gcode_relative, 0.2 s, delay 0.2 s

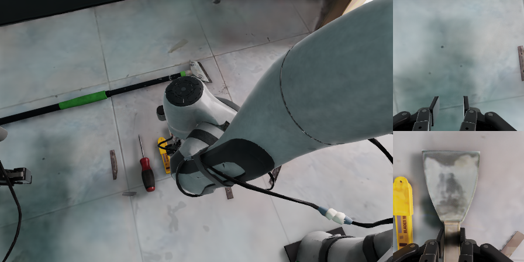R 382 -47 23, 0 0 -100, 3 -100 0, 25. L 392 378 150, 13 -2 -99, -17 -99 0, 38. Camera 148 -5 755, 38 -10 -92, -28 -96 -1

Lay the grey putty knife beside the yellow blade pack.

T1 G91 G1 X-0.2 Y0.1 Z-1.7 A0.0 B0.0 C0.0 S3.9
T2 G91 G1 X-0.3 Y0.1 Z-0.2
